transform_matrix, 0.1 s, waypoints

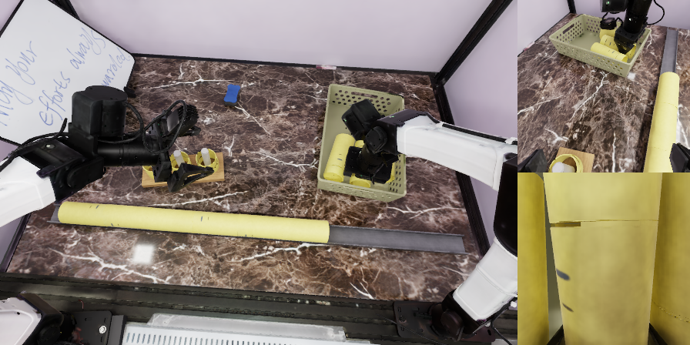R 344 -283 35, 14 -14 -98, -30 -95 9, 52. L 308 102 220, 26 -84 -47, -95 -30 1, 92. Camera 0 5 724, 45 -3 -89, -2 -100 2
right matrix: 0.942 -0.303 0.141 0.344 -0.284 -0.948 -0.142 -0.283 0.177 0.094 -0.980 0.035; gripper: 0.052
left matrix: 0.152 -0.953 0.263 0.308 -0.447 -0.304 -0.841 0.102 0.881 0.010 -0.472 0.220; gripper: 0.092

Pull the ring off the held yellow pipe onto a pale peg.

right matrix: 0.944 -0.302 0.137 0.344 -0.283 -0.949 -0.141 -0.283 0.173 0.095 -0.980 0.065; gripper: 0.012
left matrix: 0.153 -0.953 0.261 0.307 -0.447 -0.302 -0.842 0.102 0.882 0.012 -0.472 0.220
